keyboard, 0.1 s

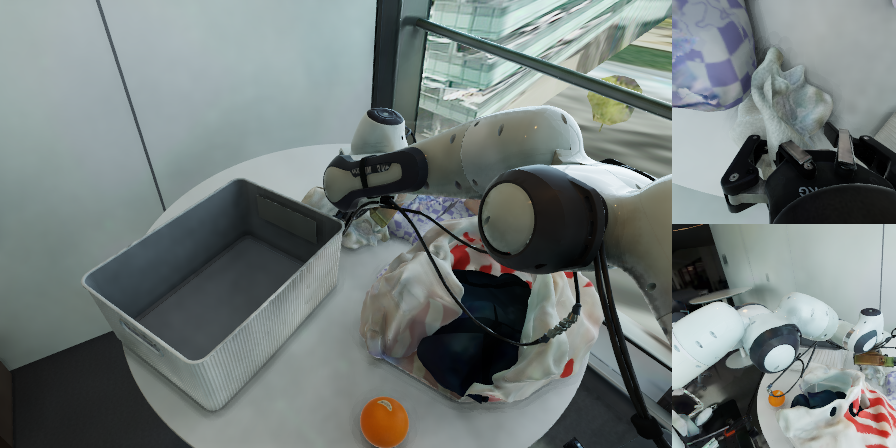R 13 698 801, -22 96 16, -54 2 -84, 75. Camera 706, 0 64 77, 100 0 0

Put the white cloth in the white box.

> x41
